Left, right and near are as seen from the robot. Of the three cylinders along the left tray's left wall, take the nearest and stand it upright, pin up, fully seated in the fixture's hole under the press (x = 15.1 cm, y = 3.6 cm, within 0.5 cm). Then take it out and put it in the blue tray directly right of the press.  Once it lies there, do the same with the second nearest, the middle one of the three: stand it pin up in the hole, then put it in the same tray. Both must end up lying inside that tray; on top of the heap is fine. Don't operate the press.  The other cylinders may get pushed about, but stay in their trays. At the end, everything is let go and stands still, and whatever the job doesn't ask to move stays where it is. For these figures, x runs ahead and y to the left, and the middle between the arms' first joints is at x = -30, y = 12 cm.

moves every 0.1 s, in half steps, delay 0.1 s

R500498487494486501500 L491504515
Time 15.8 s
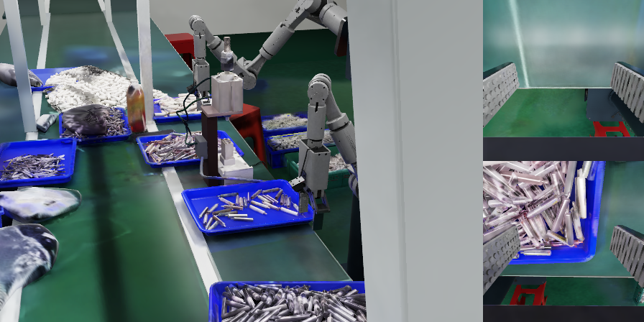C524 R466685773501600501471499596081e507655797 L543683573499600497473502596082e580663580

R492490474486474505500 L485508526
R493484454477456507500 L471514551
R494480439470440509500 L460520568
R493478431465432516500 L450524583502500501500
R492478425460428522500 L446526592e486500540
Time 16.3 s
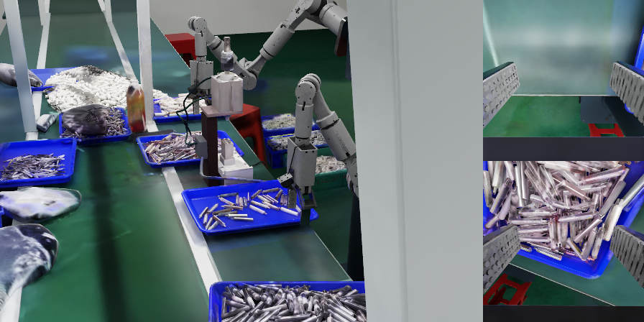C524 R466682759500598478430516570081e509657798 L533687588497600498472501596082e577663589

R496478424461430528500 L446528595e485496536
R497478422460432532500 L447528591500502500500
R510478419453444534500 L452524582
R522476416447454532500 L457522571
R540476417439470526500 L469516549e485488506
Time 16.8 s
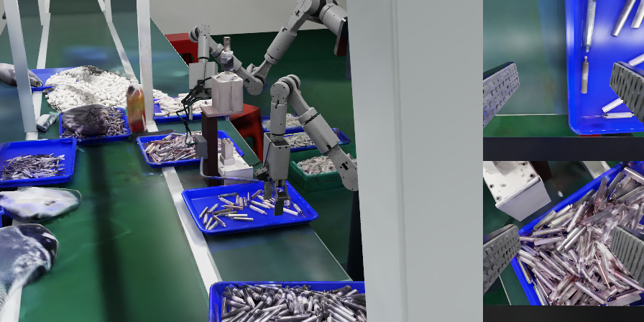C524 R469677737499579439401508511081e520665798 L519694613497600500473499596082e573663599

R550476417434484520500 L480510532e489488489
R560478420433494511500 L491504505
R565476424431500504500e640556457 L498502496
R561480431435502502500e631540462 L501500493
R557486440442500500500 L501500493e499494472
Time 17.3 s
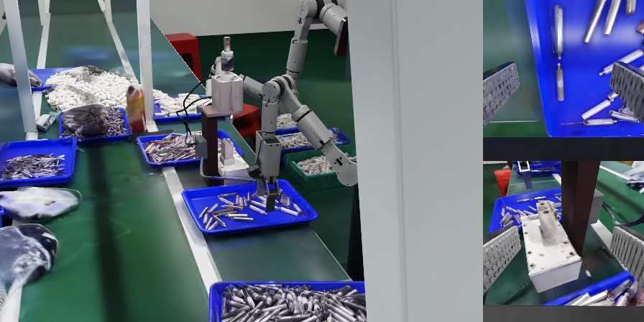C524 R486670714498522403400500502081e550679790 L517695619497600500474499596082e570661600

R539486457459500501500 L499502492e500492464
R522490472473502499500e548506500 L501502486
R508492486487502500500e522504517 L501500496
hold
R495496504
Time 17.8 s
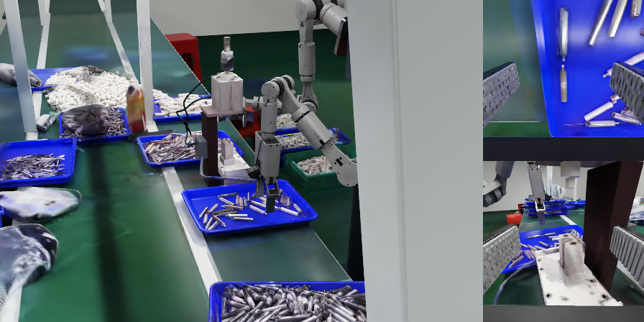C524 R492669709499505400400502502081e563681786 L517695617497600500473500596082e570660597

R493494502
R494496501
R497496500
hold
hold
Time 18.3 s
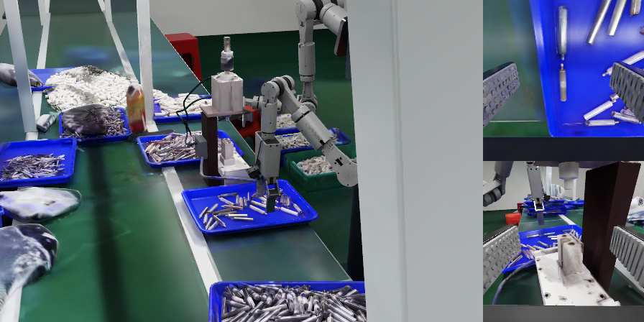C524 R491669709498505400400501502081e563681787 L517696617497600499473500596078e572661596

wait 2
L513514500499500502460
L526528502499498502460
L535538504500496500460
L536542505501498498460e538522477
L533538503501498498467e535516471
L530534498498498499481
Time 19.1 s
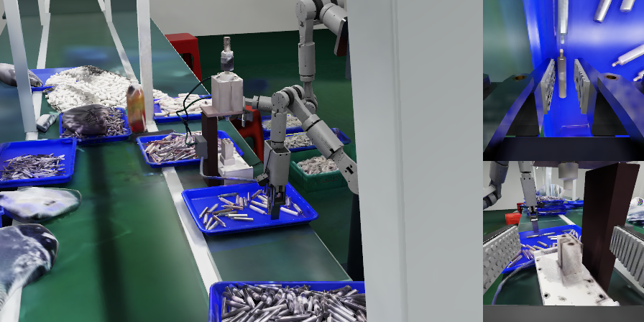C524 R491669709498505400400501502081e563681787 L524704618497600500471499596002e578665594

L517518501
L507506501
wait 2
L500502500
L500504500
L500506500
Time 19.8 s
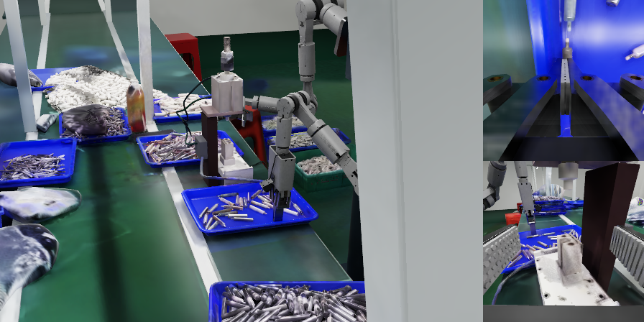C524 R491669709498505400400501502081e563681787 L526706618496600499470499596000e581666592

L500506500e502494478
L501506498e500492474
L499504494
L498504499
L500506500
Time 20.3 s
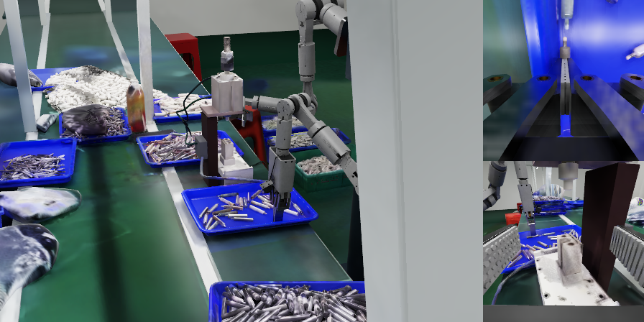C524 R491669709498505400400501502081e563681787 L526707619496600500471499596000e581666590

L500506500
L500500500
L500500500
L500500500
L502498501
L502498501
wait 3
L499500502
L499502504
L497502510
L494502518
L492500524e488490496
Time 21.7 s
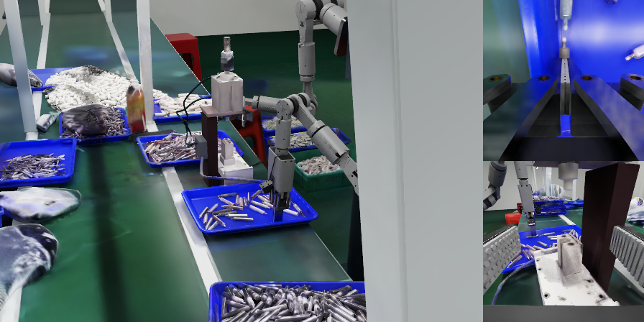C524 R491669709498505400400501502081e563681787 L525707621496600499471500596000e580665591

L492500527e485488493
L495496516
L497494510
L500486500
L502478494
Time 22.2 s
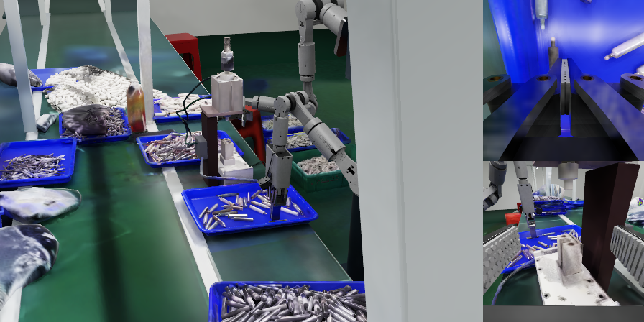C524 R491669709498505400400501502081e563681787 L525707624498600499471501596000e577664591

L501486496e494490482
L498496499e495492484
hold
hold
hold
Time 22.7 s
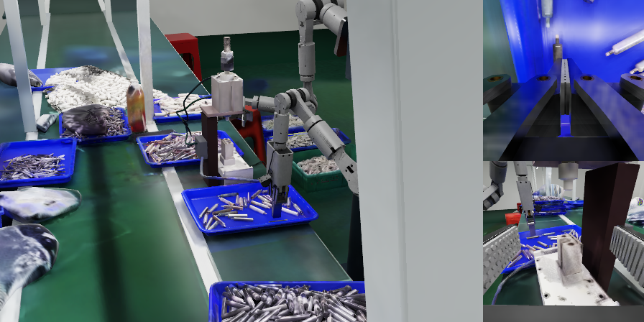C524 R491669709498505400400501502081e563681787 L525705623497600499470500596000e576662589

hold
hold
L493498492500500500520
L488496483502500501520
L491498488502500501519
L499500494500498500505
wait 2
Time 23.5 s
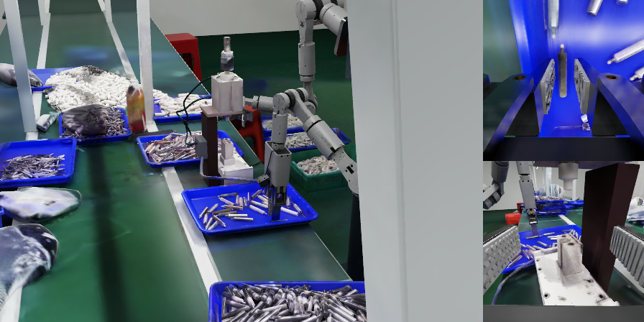C524 R491669709498505400400501502081e563681787 L523704622496600500470499595020e576662587

L501506498
L502512497
L504516498
L501518498
L500516500
L502514501
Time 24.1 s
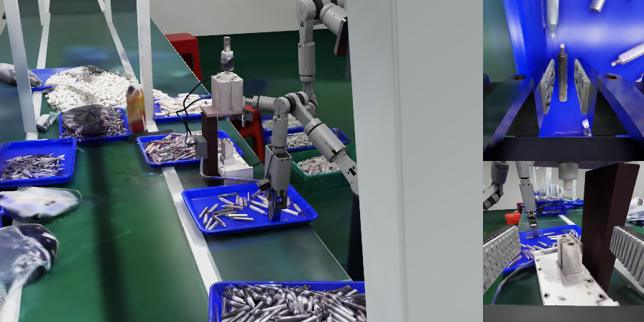C524 R491669709498505400400501502081e563681787 L523708622496600500470499595020e578663587

L500514503e501496488
L500512503e500494487
L500506497
hold
hold
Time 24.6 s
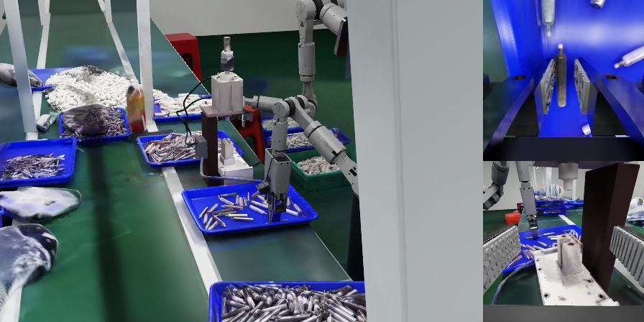C524 R491669709498505400400501502081e563681787 L524710622496600500470499595020e578663585

hold
L500500500500500500481
L500500500500500500481
L500500500500500500490
L500500500500500500494
L500500500500500500492
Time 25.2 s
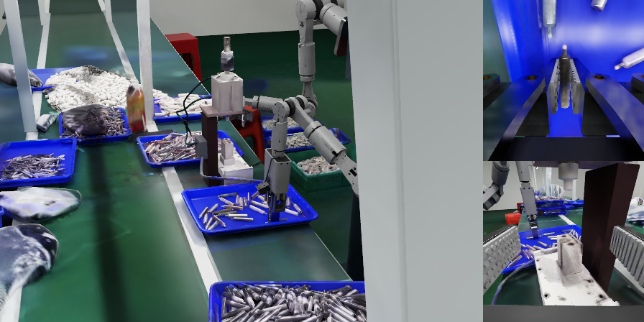C524 R491669709498505400400501502081e563681787 L523710622496600500470499595010e578662585

L500500500500500500492
L500500500500500500492
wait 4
R500500500500500500463 L500482500
R500500500500500500463 L500462500
R500500500500500500471e499502540 L492436519505506506492
R500500500500500500491e499504553 L485418539510514513492
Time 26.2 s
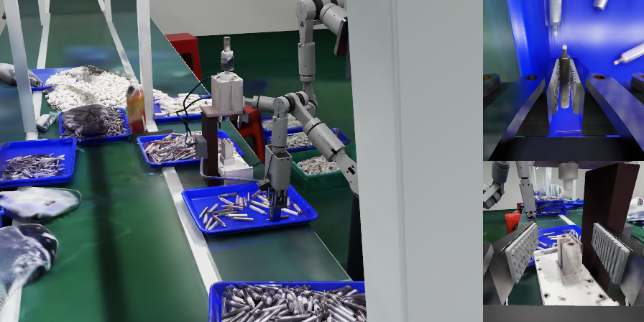C524 R490668709497504400400501503037e563681788 L524703622496600500472498596010e576661586

R503506502502498501507 L474418566519526525492
R500500500500500500505 L465424587524536534492
L465430594523538538492
Re497500556 L466432595522538543492
Re496500560 L467438594520538546492
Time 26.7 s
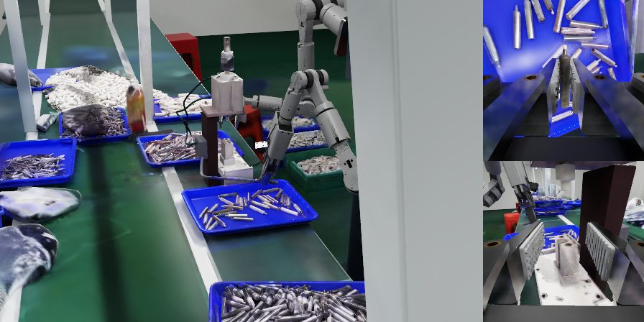C524 R490668709497505400400500503042e562682794 L514680647466589529512474596010e575661587

R504506501 L467446594516538548492
L469454592512536550492
Re495498539 L473460590511534551492
Re494498546 L476466586508530552492
R503504502 L476472583505526552492
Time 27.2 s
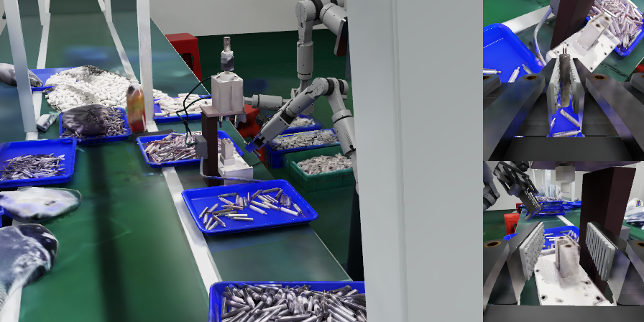C524 R491669709498506400400501502042e562681801 L504667672440560552553481583010e585667586

L476476580505522552492
L475478577503520551492
Re494496531 L471494563506512538492
Re493496532 L465506551509504527492
L468512538509500517492
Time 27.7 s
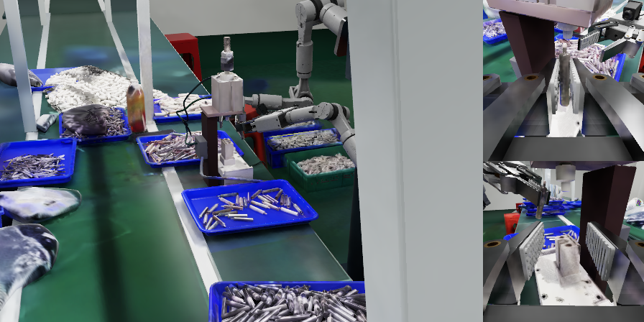C524 R491669709498505400400501502042e562681805 L496662688429532562566499575010e596672588

L473514528508500509492e507504508
L486508515505500504492e496498495
L496504502
hold
hold
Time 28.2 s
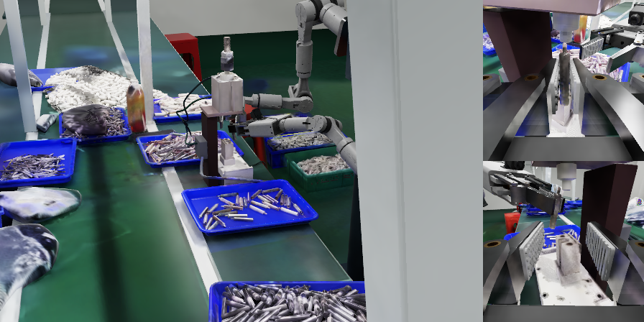C524 R491669709498505400400501502042e561681806 L493665692428528563566499575010e598674591

hold
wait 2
L500516513495500496492
L499532524492500491492
L488520529496502495492
L476502527502502501492e469488507
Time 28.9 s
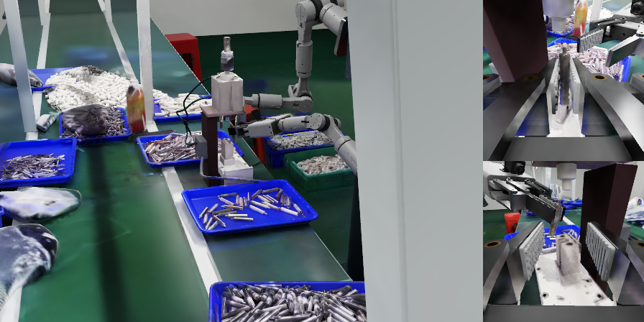C524 R491669709498505400400501503042e561681806 L492668697429532563566498575010e595673593

L477500520e473488499
L483500515499500504491
L491504508
L498510503e492494491
L499506502e487492487
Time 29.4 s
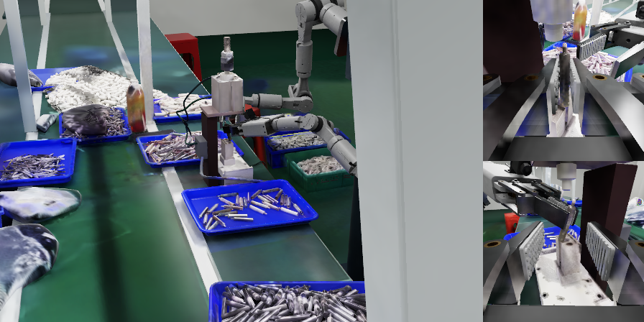C524 R491669709498505400400501503042e561681806 L489668699428529563566499575010e592672594

L497504500
hold
hold
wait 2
L502496497
L504490495502500501492
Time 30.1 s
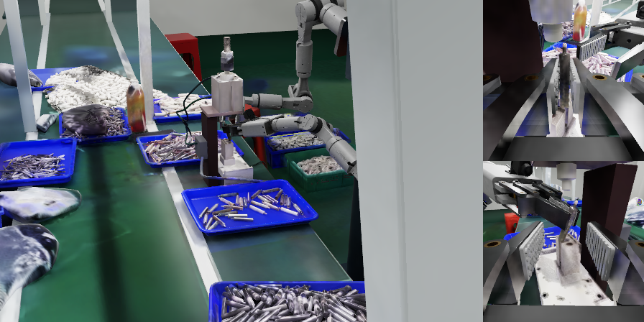C524 R491669709498505400400501503042e561681806 L489668699429530563566499575010e592671593

L502492494507500508492
L501496493510500510491
L500504490511498511492e541514494
L500504490513500515492e548516500
L499510492508500509492
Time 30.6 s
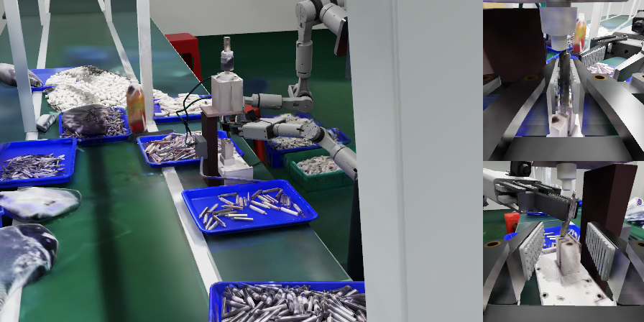C524 R491669709498505400400501503042e561681806 L489666698427515566567500574010e597674592

L496514492505498504492
L500504500
L500508500
hold
hold
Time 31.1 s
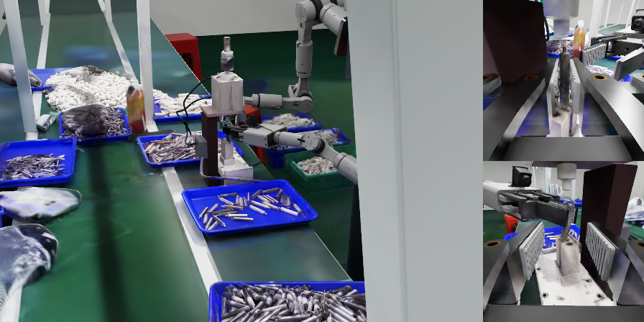C524 R491669709498505400400501503042e561681806 L489668697426513566566499575010e602676594

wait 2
L498504496500500500507
L498508493
L497508498
L496506502
L496504502503500502500
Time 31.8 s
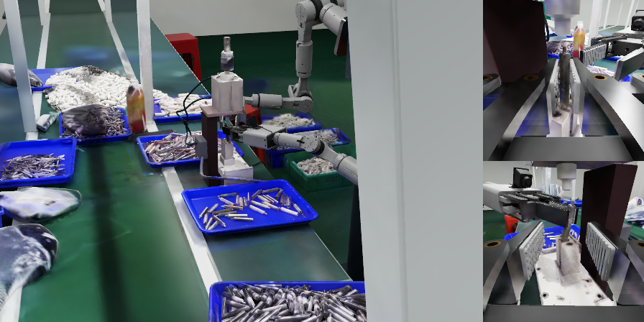C524 R491669709498505400400501503042e561681806 L488668697426511566566499575010e605677595

L497504500504500505500
L501508498507500508500
L504506495511500511500
L505512494515498514500
L505514494515498514500
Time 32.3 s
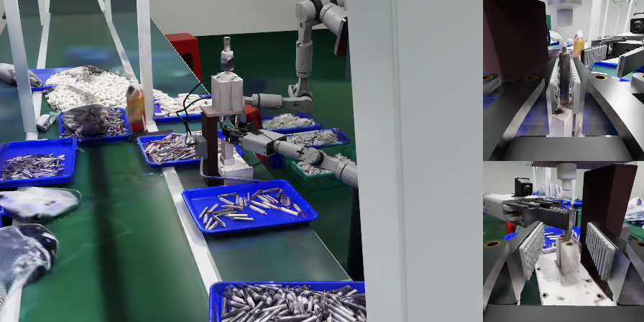C524 R491669709498505400400501503042e561681806 L489669696425496567567500575010e611679601

L504516495513498513500
L502518494510500510500
L501510496505500504500
L498506499
hold
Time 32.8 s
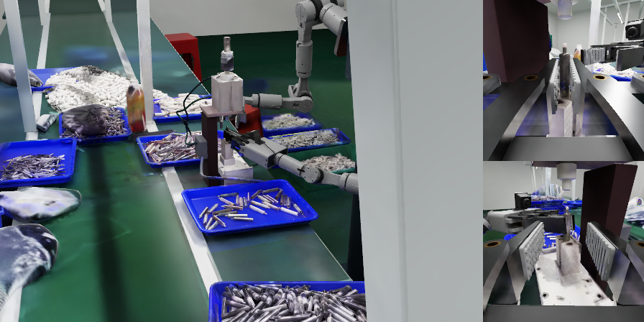C524 R491669709498505400400501503042e561681806 L489671696426488566566499575010e616680608

hold
hold
L500502500500500500519
L500502500500500500519
L500502500500500500515
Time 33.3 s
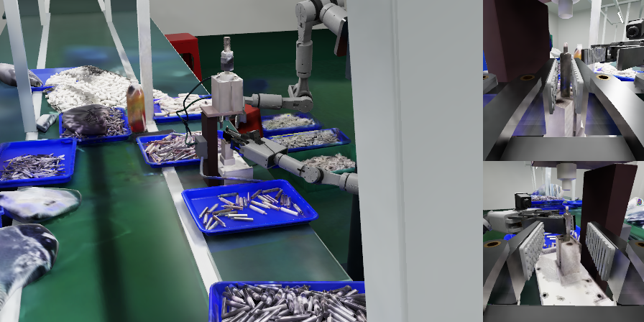C524 R491669709498505400400501503042e561681806 L489672696425489566566499575026e617680608

hold
hold
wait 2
L513498487
L526498477
L540500465
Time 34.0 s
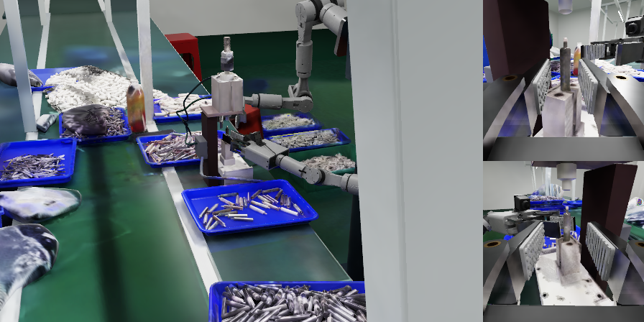C524 R491669709498505400400501503042e561681806 L491671693425489566566500575027e619680606

L547500456
L541502464
L531502473
L515500487
L504502495
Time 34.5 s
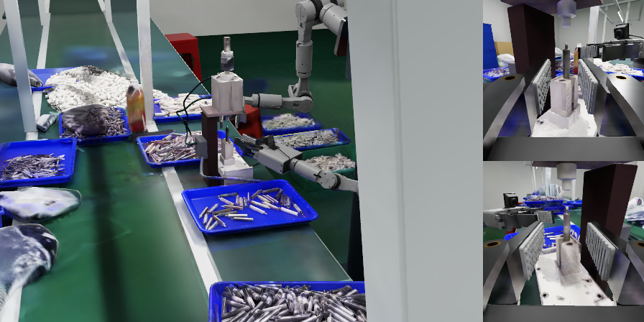C524 R491669709498505400400501503042e561681806 L500671685425489565566500575027e628680599

hold
hold
R496502482500500500486
R495504464500500500486
R498502448499498502489
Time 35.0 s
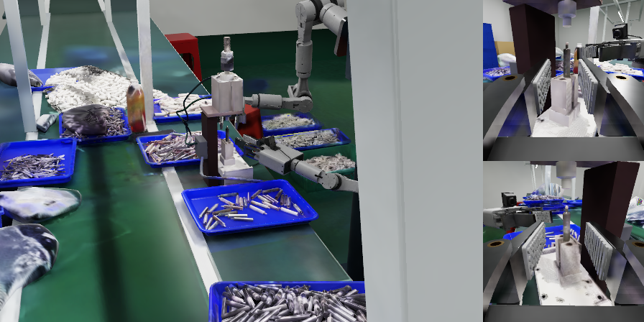C524 R490669706498506400400501503025e561681805 L500671685425489565566499575027e628680598

R497504439
R496502446e487498487
R499502459e487498500
R500502480
R499500494
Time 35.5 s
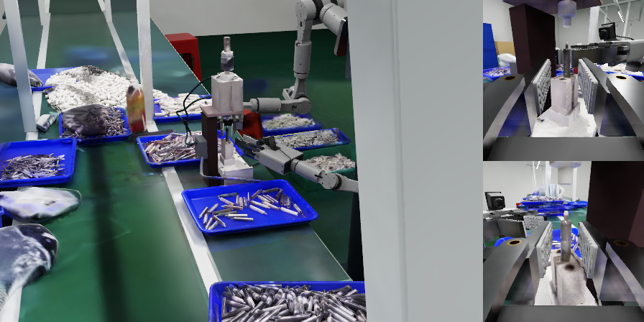C524 R490670694499505400400500501025e558681800 L500671685425489565566499575027e628680598

hold
hold
hold
R500500500500502500474 L500500500500500500540
R500500500500500500474 L500500500500500500540
R500500500500500500483 L500500500500500500540
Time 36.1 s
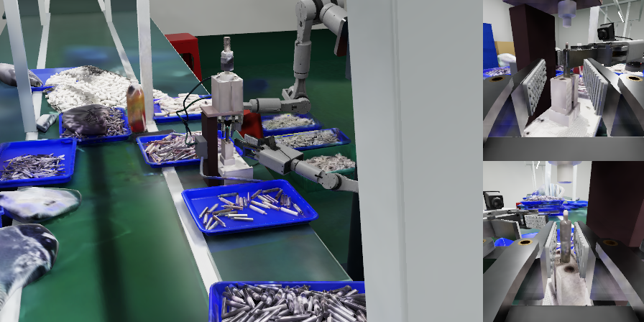C524 R490670694498505400400500502010e558681800 L500671685425489565566499575063e628680598

R500500500500500500491 L500500500500500500524
R500500500500500500491 L500500500500500500512
R500500500500500500491 L500500500500500500505
hold
hold
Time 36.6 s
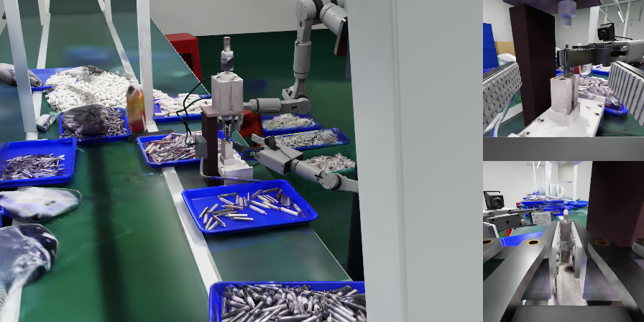C524 R490670694498505400400500502010e558681801 L500671685425489565566499575079e626679595

hold
R500494500 L497508490484498501500
R500486500 L492516481468498503500
R500482500 L492524468449500503500
R500478500e488496521 L489532456435502505500
R500484500e489496524 L493532447424510507500
R502492501 L494536439415516508500
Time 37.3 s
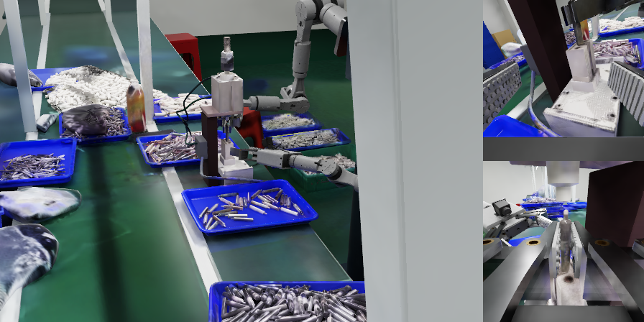C524 R489666694498505400400500502010e556680804 L498681676426521564567537565079e610667574

R501496521 L496534431415524508500
R501498544 L500532429417528506500
R498510577517498501491 L500528422418534504500
R497520599535496504491 L505524422422540500500
R491526602554490509491 L503516411424544497500
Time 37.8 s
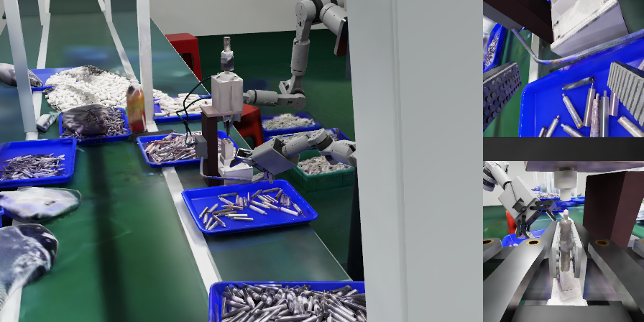C524 R490668711501523403400500499010e546673818 L501693655445569548576565493079e570618550

R489532598569486508491 L506512411428548495500e418314520
R483528596574484512491 L509506411433552491500e438322540
R482526598571482513491 L516506411437554486500
R483532593570480514491e376398523 L511494407442558483500
R484538586570478514491e388404494 L514492404446562478500
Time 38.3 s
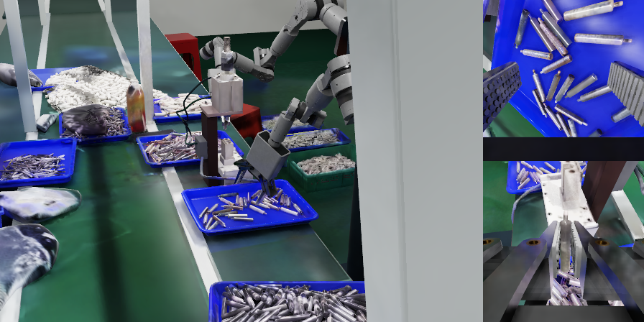C524 R487677735510574434401497483010e521655834 L507697633473593524562536430079e554579559

R486548567568474517491 L510484412455556480500
R484560556567470522491 L516486418462552478500
R489566540560468521491 L517488439472544478500e494504511
R490568525552468521491 L514490460481532482500e495520496
R495552514537476514491 L507496485492514491500
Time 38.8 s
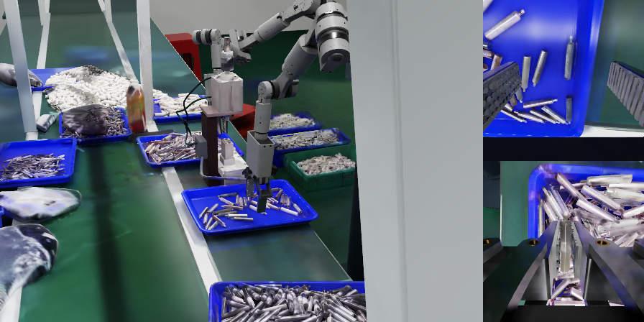C524 R484695750503600492411499454010e501640824 L511694614496600499527500404079e549561574

R498532506525484507491
R499516504513492503491
R501504498
hold
hold
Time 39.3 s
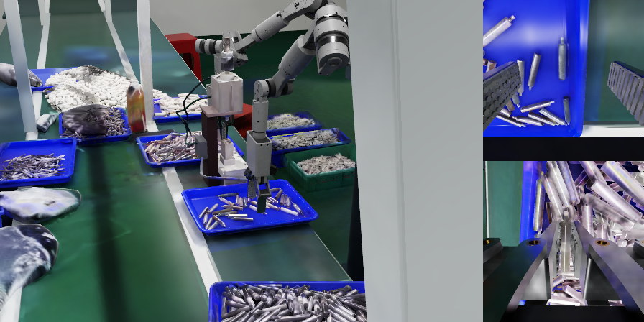C524 R484699751501600500414501449010e498639817 L511694614497600499527500404079e549562574

hold
R500502500
R500504500
R500504500
R500504500
R500506500
R500506500
R500506500
R500506500
R500504500
R502504501
